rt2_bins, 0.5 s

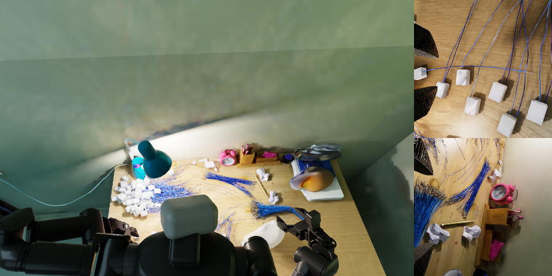R 271 -437 221, 74 34 -58, 40 -92 -2, 92. L 146 258 110, -1 -32 -95, 94 31 -11, 40. Camera -106 -42 1388, 56 -1 -83, 1 -100 3

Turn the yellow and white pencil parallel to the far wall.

0 128 128 128 128 128 128 12 127 128 131 128 128 128 141
